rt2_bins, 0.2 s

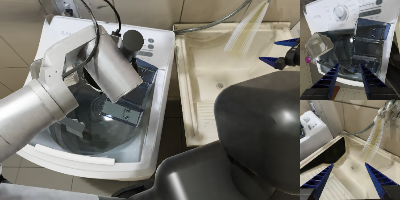R 344 -418 409, 76 31 -57, 38 -92 0, 103. L 377 196 460, 44 4 -90, -44 -86 -26, 61. Camera 65 175 988, 37 -15 -92, -34 -94 2

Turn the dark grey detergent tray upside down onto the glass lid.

0 128 128 128 128 128 128 0 133 117 122 140 123 110 103
